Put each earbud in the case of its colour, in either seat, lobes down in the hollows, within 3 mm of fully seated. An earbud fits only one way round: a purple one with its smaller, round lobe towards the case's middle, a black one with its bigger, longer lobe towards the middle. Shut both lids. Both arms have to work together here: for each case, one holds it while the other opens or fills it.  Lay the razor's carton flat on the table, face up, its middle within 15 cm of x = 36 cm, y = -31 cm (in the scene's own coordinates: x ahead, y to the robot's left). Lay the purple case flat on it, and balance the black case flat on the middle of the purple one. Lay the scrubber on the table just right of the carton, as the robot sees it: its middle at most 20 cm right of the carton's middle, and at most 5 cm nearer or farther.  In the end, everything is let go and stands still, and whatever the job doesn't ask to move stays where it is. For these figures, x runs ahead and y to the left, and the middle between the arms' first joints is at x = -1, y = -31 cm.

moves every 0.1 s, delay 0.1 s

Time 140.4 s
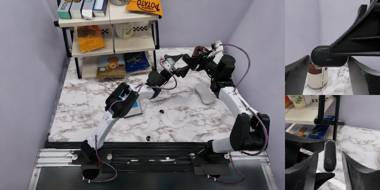C560 R564669404447502585582527551044 L562673403573448545553499415069

hold
hold
hold
hold
R501499500500500499494
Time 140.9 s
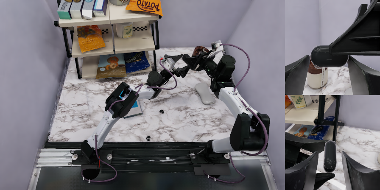C560 R564669404447502585582527551044 L562673403573448545553499415069

R500499500500500499494
R500499500500500499488
R500499500500500500488
R500499500500500500488
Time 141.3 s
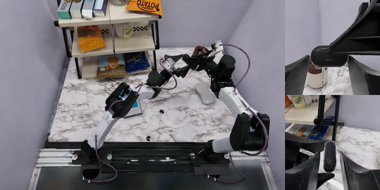C560 R564669404447502585582526551031 L562673403573449545553499415069

R500499500499500500488
R500499500500500500490
R501499500500501500493 L500498500
R501499500500501500495 L500497500
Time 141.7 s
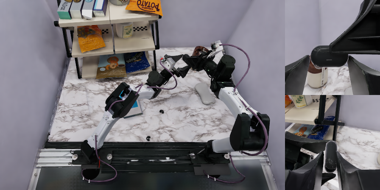C560 R564669404446502584582526551023 L563674403573449546553499415069

R500499500500501500495 L500497500
R501499500500501500495 L500497500
R503499501495501507505 L500497500
R504499502491501514500 L500497500
R504499503487501520500 L500497500
R503499503484500525500 L500497500
R503499504483499527500 L499498500
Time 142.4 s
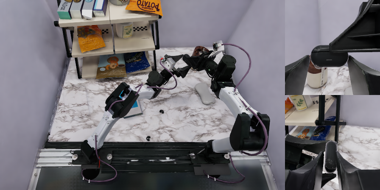C560 R565669404448502585579539547023 L563674403574449545552500414069

R503499504482498528500 L499498501
R502500504482498529500 L499498501
R502500504482498529500 L499498501
R502500504482498529500 L499498501
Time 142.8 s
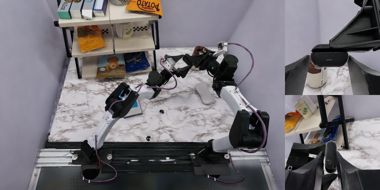C560 R566669405448502586567563539023 L563674403574449545552500414069

R502500504482498529500 L499498501
R501501504483498528500 L499498501
R501501504483498528500 L499498500
R501501503483498528500 L499498500
